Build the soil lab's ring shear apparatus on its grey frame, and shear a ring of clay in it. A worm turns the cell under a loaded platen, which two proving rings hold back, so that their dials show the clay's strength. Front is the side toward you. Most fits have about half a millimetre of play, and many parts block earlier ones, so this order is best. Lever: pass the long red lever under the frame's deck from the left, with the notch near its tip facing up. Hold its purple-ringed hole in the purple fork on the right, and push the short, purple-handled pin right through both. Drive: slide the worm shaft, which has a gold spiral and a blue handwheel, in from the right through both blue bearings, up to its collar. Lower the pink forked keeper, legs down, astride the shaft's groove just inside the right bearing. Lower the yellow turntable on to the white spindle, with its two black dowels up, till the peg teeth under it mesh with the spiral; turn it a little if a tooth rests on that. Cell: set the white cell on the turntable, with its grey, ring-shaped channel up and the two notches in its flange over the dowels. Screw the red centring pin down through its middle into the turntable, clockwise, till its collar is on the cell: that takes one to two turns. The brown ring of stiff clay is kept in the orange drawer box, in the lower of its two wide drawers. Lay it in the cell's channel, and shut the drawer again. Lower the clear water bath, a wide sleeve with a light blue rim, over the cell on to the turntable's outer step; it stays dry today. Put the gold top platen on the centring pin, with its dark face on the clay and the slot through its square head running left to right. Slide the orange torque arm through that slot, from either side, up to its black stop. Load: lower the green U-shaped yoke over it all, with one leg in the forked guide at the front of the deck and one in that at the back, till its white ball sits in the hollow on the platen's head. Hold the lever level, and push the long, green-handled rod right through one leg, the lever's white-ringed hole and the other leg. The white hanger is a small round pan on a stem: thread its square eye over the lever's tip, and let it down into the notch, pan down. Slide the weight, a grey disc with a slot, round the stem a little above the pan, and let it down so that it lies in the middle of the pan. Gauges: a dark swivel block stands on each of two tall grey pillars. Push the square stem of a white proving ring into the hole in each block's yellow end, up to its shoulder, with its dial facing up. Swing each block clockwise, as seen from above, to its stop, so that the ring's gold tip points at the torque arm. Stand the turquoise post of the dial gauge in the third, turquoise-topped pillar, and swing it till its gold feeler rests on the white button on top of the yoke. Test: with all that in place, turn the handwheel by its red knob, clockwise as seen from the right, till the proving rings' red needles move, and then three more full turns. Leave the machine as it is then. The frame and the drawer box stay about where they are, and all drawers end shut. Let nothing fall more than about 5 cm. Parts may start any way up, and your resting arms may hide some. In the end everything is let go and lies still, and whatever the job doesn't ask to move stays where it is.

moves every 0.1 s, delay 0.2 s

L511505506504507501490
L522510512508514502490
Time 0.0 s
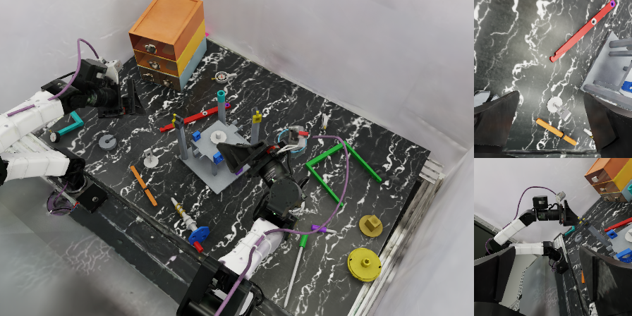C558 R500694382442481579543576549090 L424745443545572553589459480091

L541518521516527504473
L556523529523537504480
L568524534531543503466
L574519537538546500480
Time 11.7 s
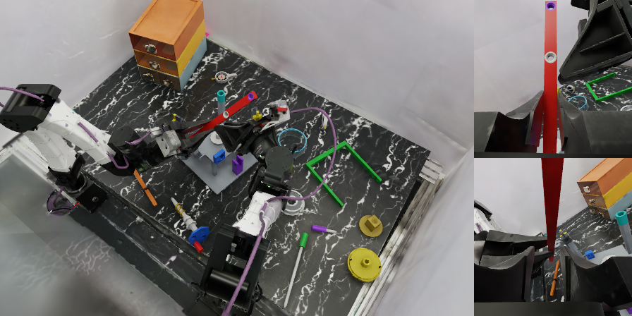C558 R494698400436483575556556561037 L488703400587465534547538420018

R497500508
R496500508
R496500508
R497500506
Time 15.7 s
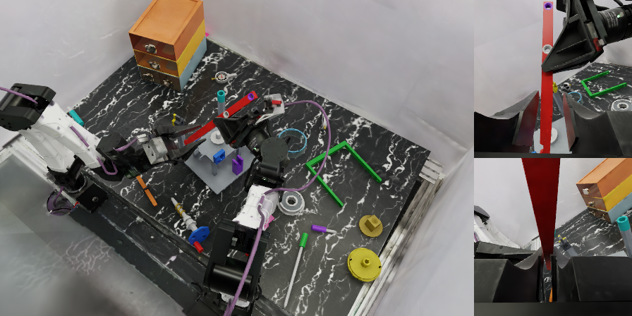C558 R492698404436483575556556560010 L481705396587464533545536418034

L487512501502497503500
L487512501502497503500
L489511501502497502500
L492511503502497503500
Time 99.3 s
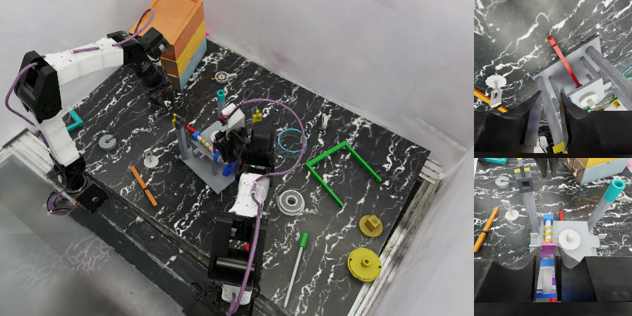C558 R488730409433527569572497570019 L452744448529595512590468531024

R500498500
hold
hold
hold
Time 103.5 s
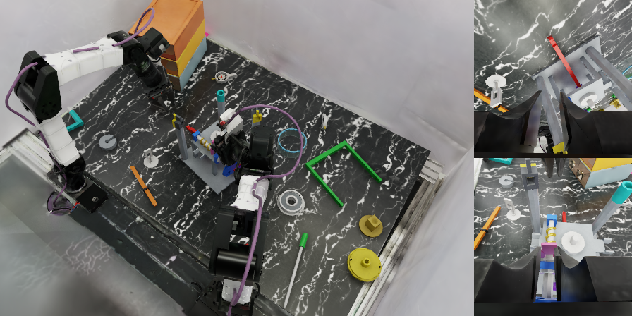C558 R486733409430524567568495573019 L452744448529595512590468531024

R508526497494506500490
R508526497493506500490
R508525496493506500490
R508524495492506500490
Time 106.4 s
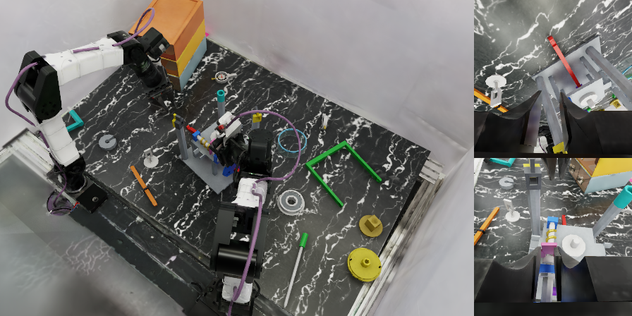C558 R485735410429521567567492574019 L452744448529595512590468531024

R502493502494504500490
R502492502494504500490
R502491501494504500490
R503490500495503500490
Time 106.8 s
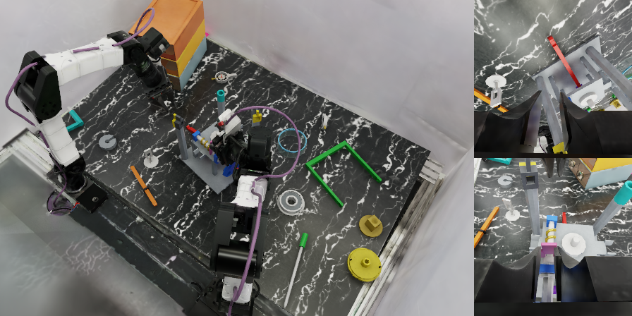C558 R485735410430524567568495573019 L452744448529595512590468531024

R504489499496503500490
R504489498
R501479499504498500490
R500475499507496501490
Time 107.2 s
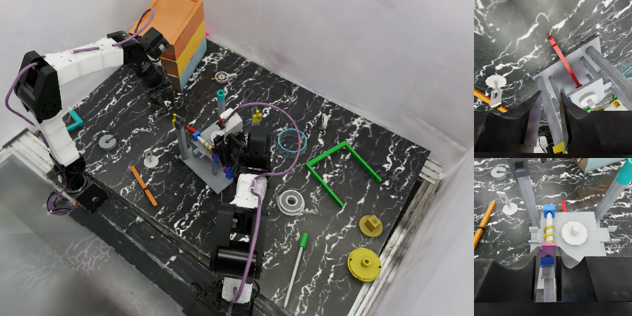C558 R487739410435532569573502568019 L452744448529595512590468531024

R500475498506496501490
R500475498507496501490
R501476497507496501490
R502476497507496501490
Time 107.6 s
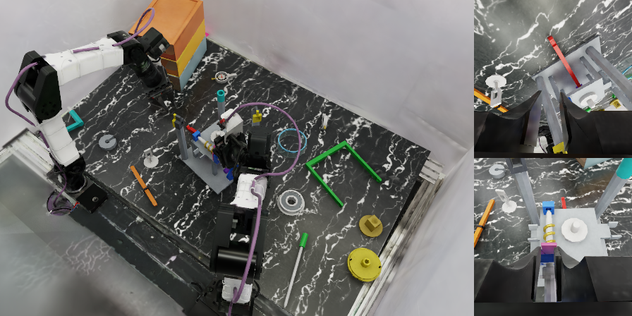C558 R488739409436533569574503567019 L452744448529595512590468531024

R502477496507496501490
R502477496507496501490
R502477497507497500490
R501477497507497500490
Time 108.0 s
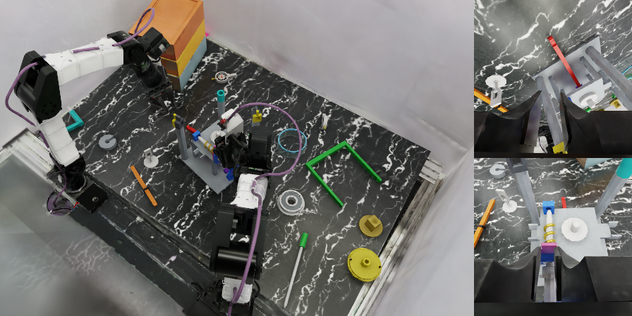C558 R488739409435533569574503568019 L452744448529595512590468531024

R501477497507497500490
R501477497507497500490
R501477498507497500490
R500478499507497501490
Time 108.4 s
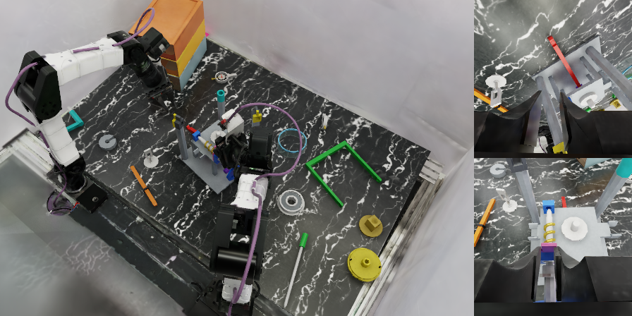C558 R488739409435533569573503568019 L452744448529595512590468531024

R499480500507497501490
R499482501506497501490
R499486502505498500490
R499490503504499500490
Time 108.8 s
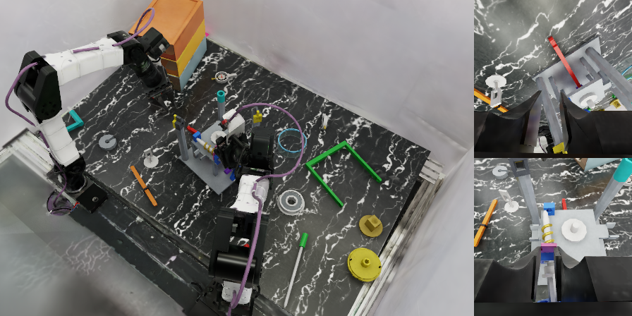C558 R489736408434531569573502569019 L452744448529595512590468531024

R499494505
R499496505
R499496505
R499496505
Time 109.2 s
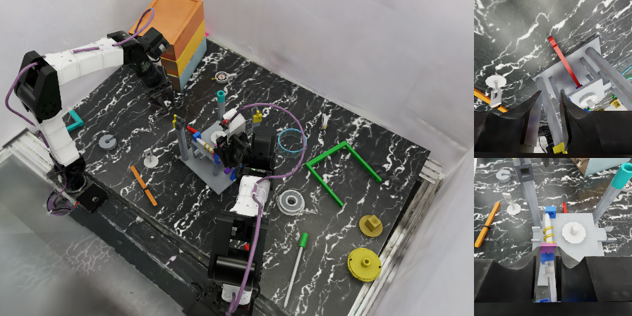C558 R489734407433530568572501570019 L452744448529595512590468531024

R499496505
R499497504
R499498504
R499498503
R498499503
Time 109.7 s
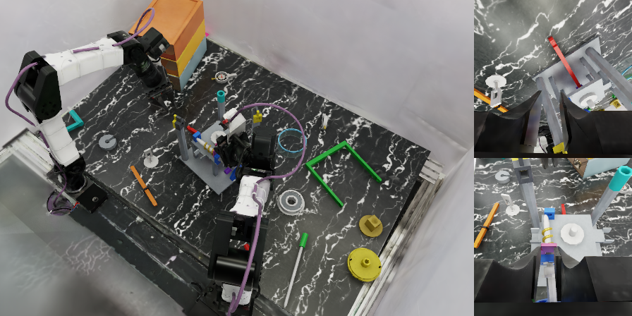C558 R489734408434529569572500569019 L452744448529595512590468531024

R498501501
R498503500
R499503500
R499503500
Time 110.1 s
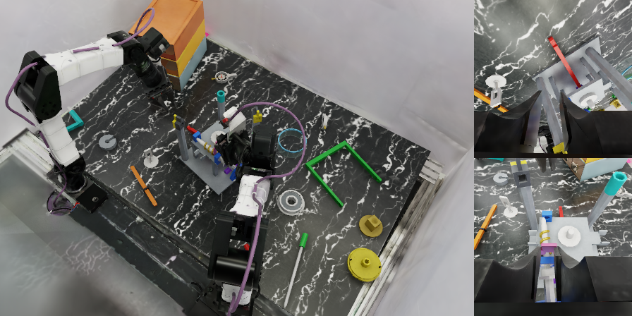C558 R489732409434528570572498569019 L452744448529595512590468531024

R499503499
R499503499
R500503500
R500503500
R500503499
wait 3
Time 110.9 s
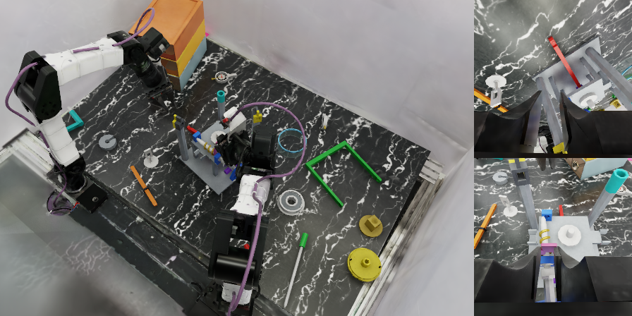C558 R489733409434528570572499569019 L452744448529595512590468531024

L497503490500492501500
L494506481501484502500
L485508464506474499500
L480503453513466495500
L476493451521468484500
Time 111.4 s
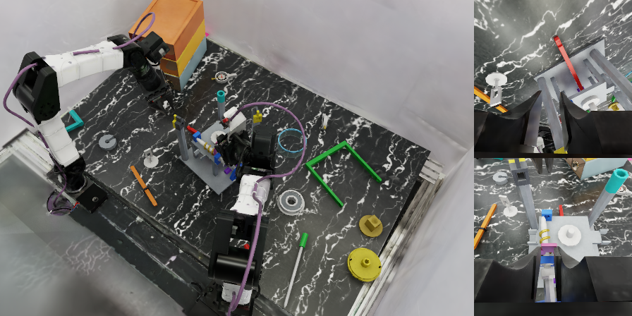C558 R489733409434528570572499569019 L451748445526596512588472537024

L477485458527471476500
L485484471528482471506
L493484480528491472506
L506485487526500476507
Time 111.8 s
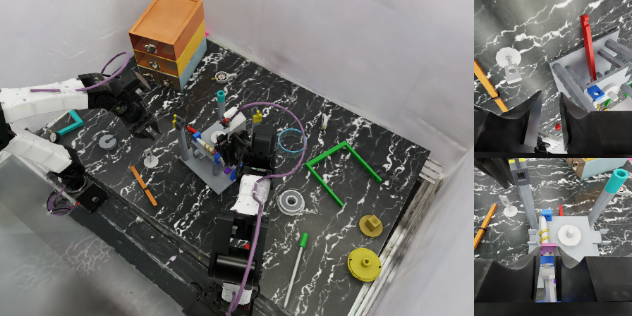C558 R489733409434528570572499569019 L441748424532589532576455548025

L514485488526506480500
L526485486526510484500
L534486484526512486500
L550487479526510488500
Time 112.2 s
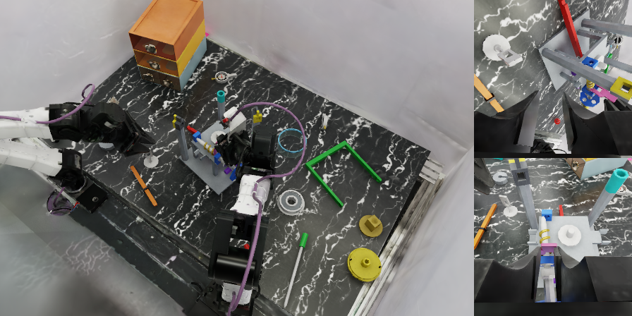C558 R489733409434528570572499569019 L441746414554570548565430530032

L561488476526508489500
L571493474523502488500
L576493474520496484500
L580487477515489475500
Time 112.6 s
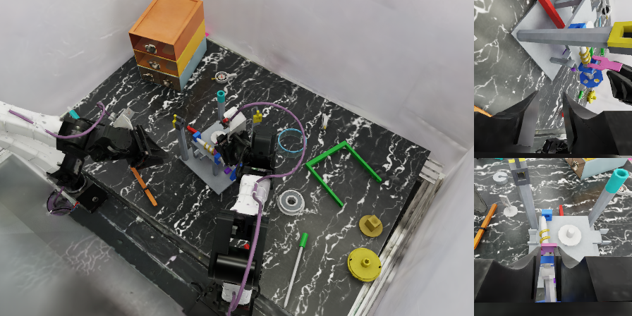C558 R489733409434529570572499569019 L453747403566557550564423503032

L584480477510484467500
L578476484505480460500
L570477490500477458500
L554474500497477459500
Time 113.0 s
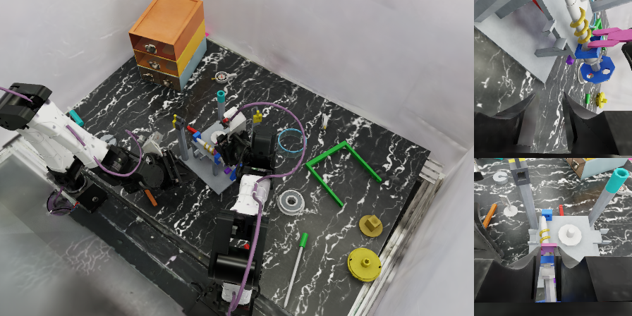C558 R489733409434529570572499569019 L474756393568544559560420491032

L543471505495478461500
L529470508495481466500
L520474508496484472500
L510478508497488480500
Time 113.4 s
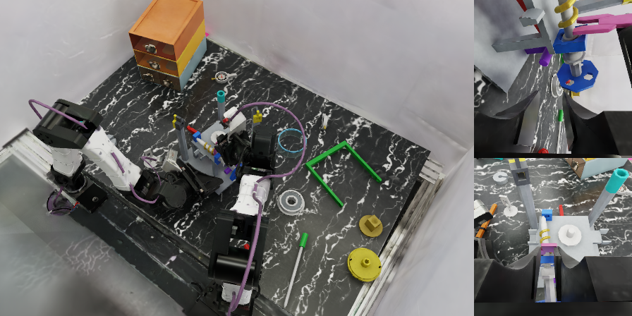C558 R489733409434529570572499569019 L491757391567524570535406499032

L505482506498492486500
L501486505499494491500
L500489504499496493500
L500492503500496495500
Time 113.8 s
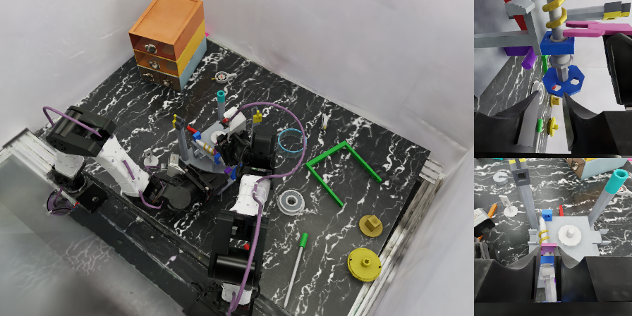C558 R489733409434528570572499569019 L495753392564516575520402504032

L500494503500496496500
L499496503500497497500
L500498502
hold
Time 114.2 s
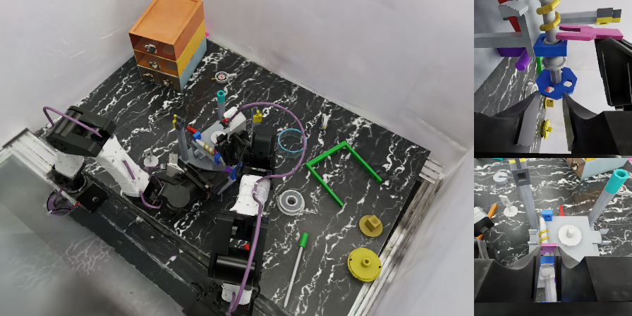C558 R489733409434528570572499569019 L495751392563513577515401505032

hold
hold
hold
hold
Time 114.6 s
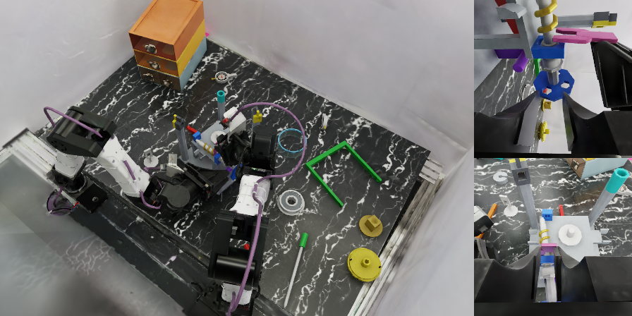C558 R489733409434529570572499569019 L495750393562512578513401505032

hold
L505501504498500501500
L509500509496499500500
L508501508496499501500
L509503510496499502500
L508506510496500503500
L508505510496500503500
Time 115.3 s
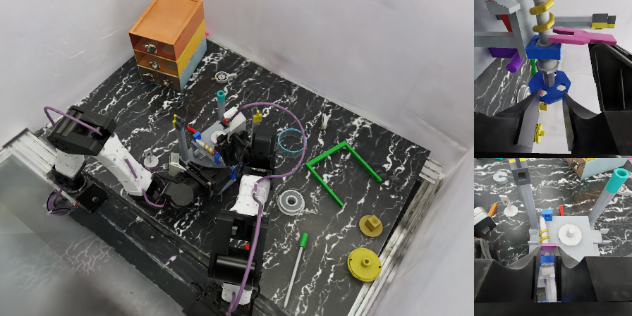C558 R489733409434529570572499569019 L497749394561513578511401508032

L506505508496501502500
L505506507497501503500
L505506506498501503500
L506505505499501503500
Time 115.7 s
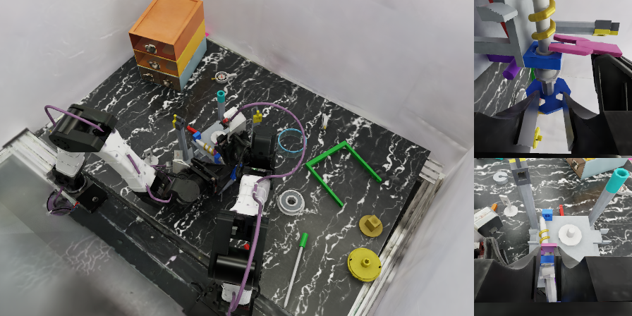C558 R489733409434529570572499569019 L499749397560516579511401511032

L506505507
L506506507500502503500
L505506506500502503500
L504504504500502502500
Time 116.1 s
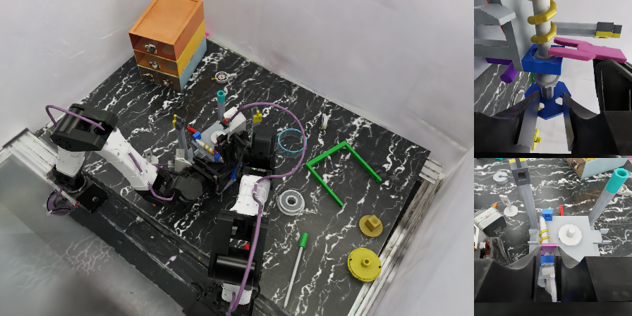C558 R489733409434529570572499569019 L500750398559517579511401513032

L503502501
L503501500
L503501500500502502468
L502501500500502502468
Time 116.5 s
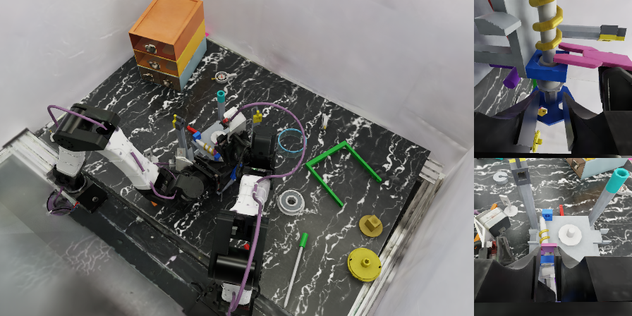C558 R489733409434529570572499569019 L501751399559517579511402513032

L502501500500502502479
L502501501500501502484
L502501501500501501484
L501500501500501501484
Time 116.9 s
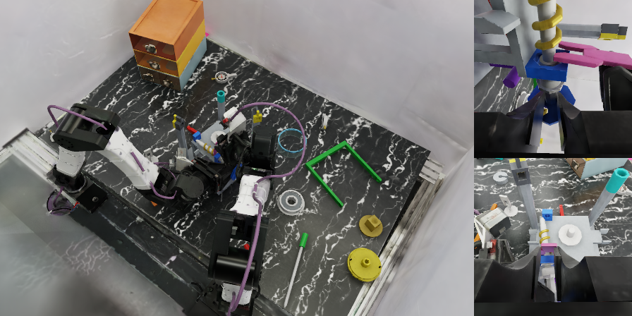C558 R489733409434529570572499569019 L501751399560517578512402513017

hold
hold
hold
hold
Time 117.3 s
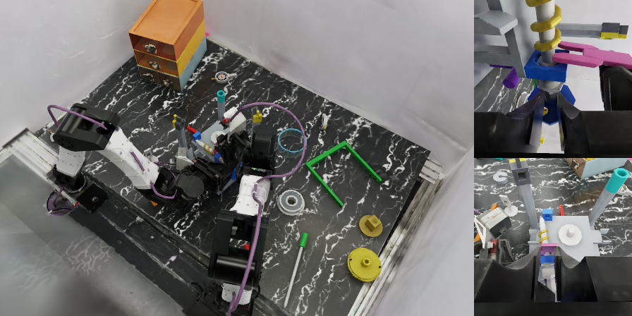C558 R489733409434529570572499569019 L501751399560518578513402512017

R500497500
R500494500
R500492501
R499490501499499499490
R499489502
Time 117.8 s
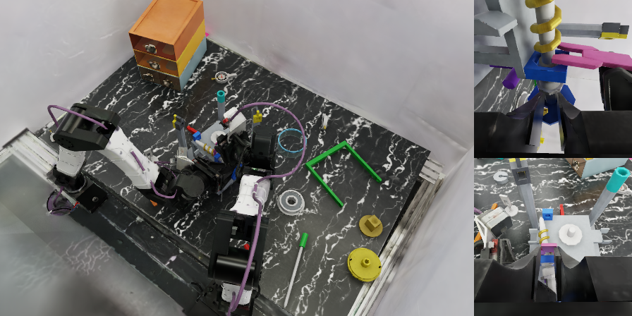C558 R489734408434529569572500569019 L501751399560518578513402513017

R499487503500499498490
R499488504500499497490
R499489504500499496490
R499489504500499496490
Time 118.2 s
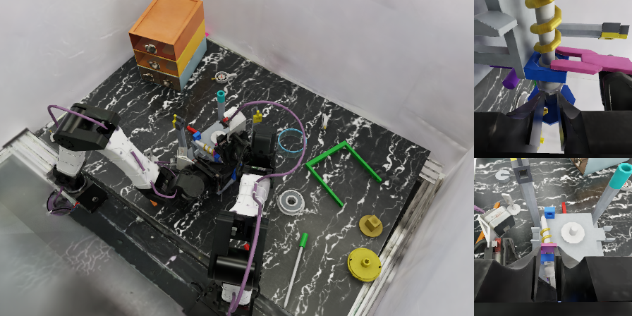C558 R489734408434531568572502569019 L501751399560518578513402513017

R500490505500499496490
R500491505500499495490
R501491506501499495490
R501492506500500495490
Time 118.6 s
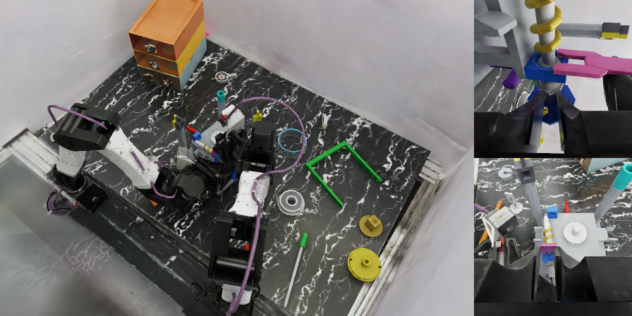C558 R488733407433533566571503570019 L501751399560518578513402513017

R501493507500500495490
R502494507500500495490
R502495507501501496490
R503496507501501496490
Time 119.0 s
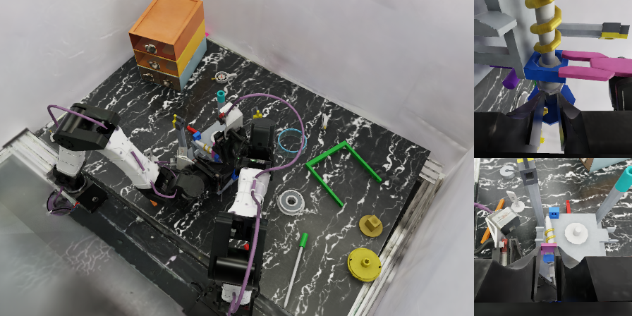C558 R488732407433536565570503571019 L501751399560518578513402513017

R503497507501501497490
R503497507502501497490
R503498506
R501502504
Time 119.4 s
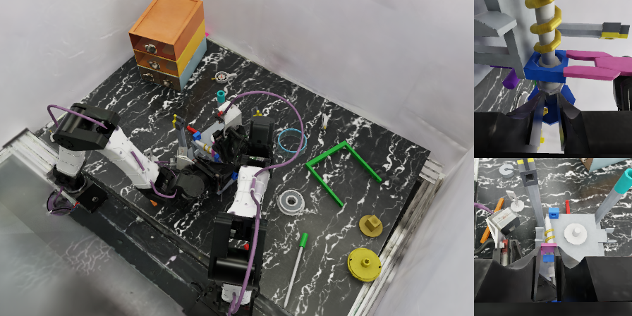C558 R488731408433537565570501571019 L501751399560518578513402513017

R500502502
hold
R499498501
R499498501
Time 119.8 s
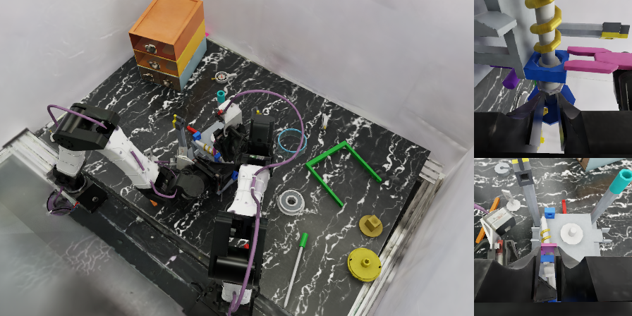C558 R489731408435538566571500571019 L501751399560518578513402513017

R499498501
R499498501
R499498501
R500498501
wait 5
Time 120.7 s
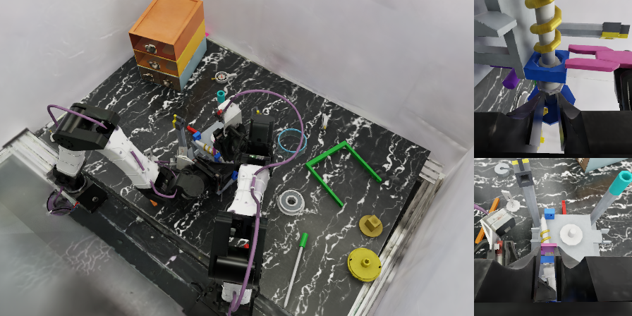C558 R488731409435537566571499571019 L501751399560518578513402513017

hold
L500500499
L500500499500502500490
L499500499500503499490
L499500498499504499490
L499500498500504500490
L499501498501504501490
L500501498501504502490
